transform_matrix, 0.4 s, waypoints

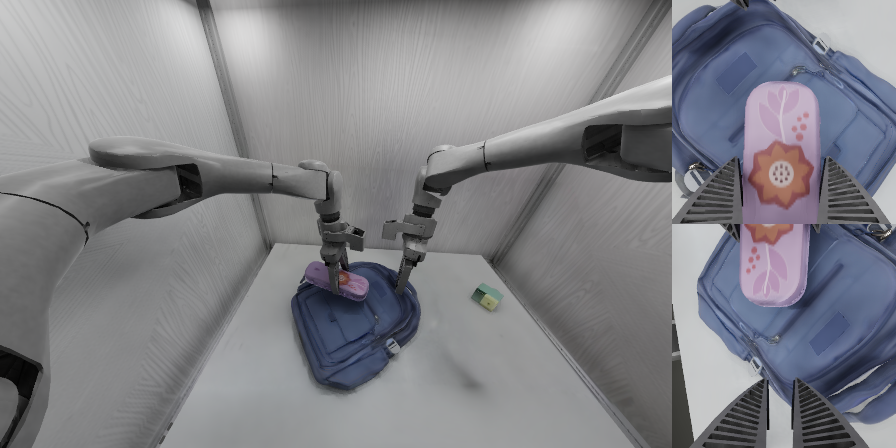R 433 -176 178, -29 17 -94, 90 -28 -33, 25. L 474 7 162, -9 -13 -99, -93 37 3, 89. Base. Camera 45 26 675, 83 0 -55, -1 -100 0
right matrix: 0.324 0.900 -0.291 0.433 0.943 -0.283 0.174 -0.176 0.074 -0.330 -0.941 0.178; gripper: 0.025
left matrix: -0.357 -0.930 -0.087 0.474 -0.922 0.366 -0.130 0.007 0.153 0.034 -0.988 0.162; gripper: 0.089
base: 0.000 0.000 0.000

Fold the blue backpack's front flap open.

right matrix: 0.324 0.900 -0.291 0.433 0.943 -0.283 0.175 -0.176 0.075 -0.331 -0.940 0.178; gripper: 0.027
left matrix: -0.355 -0.931 -0.078 0.478 -0.923 0.363 -0.131 0.008 0.150 0.026 -0.988 0.173; gripper: 0.082
